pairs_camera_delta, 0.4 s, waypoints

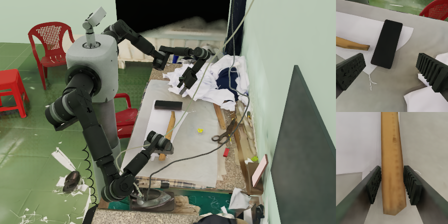R -29 223 1893, 17 38 91, 97 7 -22, 34. L 81 -149 2283, -55 73 40, -14 -56 82, 80. Camera 1297, 0 -83 -56

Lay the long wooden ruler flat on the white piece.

R: position x=-26 y=+18 z=+22 rotation rx=+0.3 ry=-0.5 rz=+0.2 grip=-34 | L: position x=+1 y=+0 z=+0 rotation rx=-0.2 ry=-0.1 rz=-0.2
